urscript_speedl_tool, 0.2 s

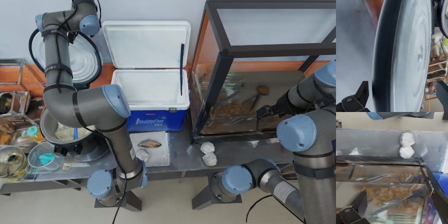R 414 606 366, -2 98 18, -99 0 -13, 87. L -485 583 838, -54 82 19, -17 12 -98, 88. Camera 1234, 1 84 54, 100 -2 0

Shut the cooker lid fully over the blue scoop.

speedl(in_tool([0.000, 0.000, 0.000, 0.00, 0.00, 0.00]), a=5) # right
rq_move(1) # right
speedl(in_tool([0.000, 0.019, -0.010, 0.05, -0.01, -0.03]), a=5) # left
rq_move(0) # left
